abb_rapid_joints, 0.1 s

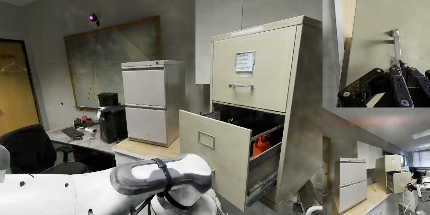R joints 28 -55 -88 -141 51 144 -32, 406 -361 219, 95 28 -11, 13 -5 99, 11. Camera -173 -553 627, 81 54 -23, 54 -84 -5
MoveAbsJ [27.8,-54.5,-88.3,-141.2,51.0,143.7,-31.8], vmax, fine, tool0;
g_MoveTo 11.0;

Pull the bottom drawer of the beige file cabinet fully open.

MoveAbsJ [13.0,-54.0,-84.0,-149.3,48.9,138.1,-31.5], vmax, fine, tool0;
g_MoveTo 0.0;
